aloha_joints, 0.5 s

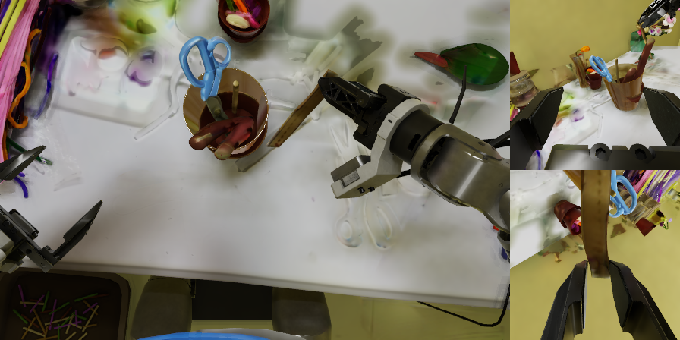R joints -29 -74 9 -22 -40 -34 30, 303 -117 225, 62 55 -55, -8 75 66, 20. L joints 42 64 17 -23 -49 -33 -32, 202 174 201, 71 -71 -4, -70 -69 -19, 80. Camera 147 -2 704, 13 -6 -99, -1 -100 6
[0.727, 1.117, 0.297, -0.401, -0.862, -0.570, -0.550, 0.98, -0.498, -1.294, 0.153, -0.383, -0.690, -0.595, 0.532, 0.24]

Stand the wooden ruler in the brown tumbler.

[0.727, 1.117, 0.297, -0.401, -0.862, -0.570, -0.550, 0.97, -0.577, -1.099, 0.118, -0.207, -1.353, -0.756, -0.147, 0.18]
